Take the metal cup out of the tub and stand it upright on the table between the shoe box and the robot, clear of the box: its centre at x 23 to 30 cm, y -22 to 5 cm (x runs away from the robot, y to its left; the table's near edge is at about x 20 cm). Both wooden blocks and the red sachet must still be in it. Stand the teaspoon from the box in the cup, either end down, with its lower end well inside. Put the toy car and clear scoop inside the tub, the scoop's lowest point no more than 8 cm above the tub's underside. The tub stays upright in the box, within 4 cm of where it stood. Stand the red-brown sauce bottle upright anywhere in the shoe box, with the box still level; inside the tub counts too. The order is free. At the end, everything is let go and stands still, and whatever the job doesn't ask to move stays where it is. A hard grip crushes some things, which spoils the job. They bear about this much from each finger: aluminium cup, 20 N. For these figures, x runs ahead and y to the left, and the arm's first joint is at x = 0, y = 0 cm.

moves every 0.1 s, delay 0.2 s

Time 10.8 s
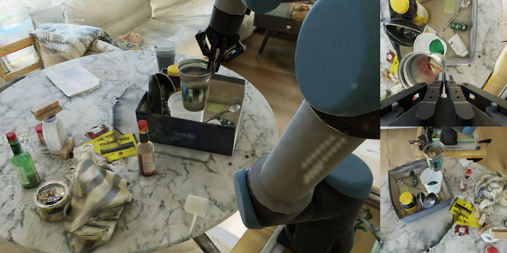C539 R515609445481598506594520473004

R513499478
R513499478
R513499478
R511499482
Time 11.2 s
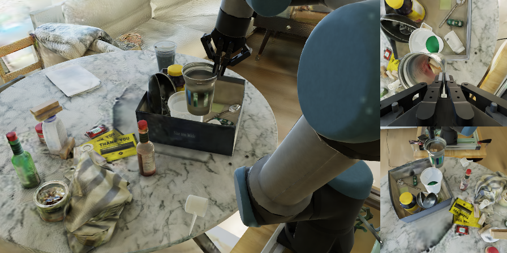C539 R518609439481598506594520473004

R510502483
R510505483
R511508482
R511510482
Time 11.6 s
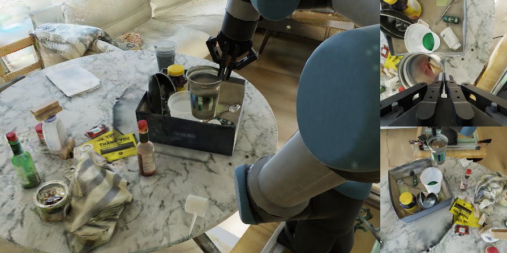C539 R520609435481598506594520473004

R511511481
R511511481
R511511481
R510510483
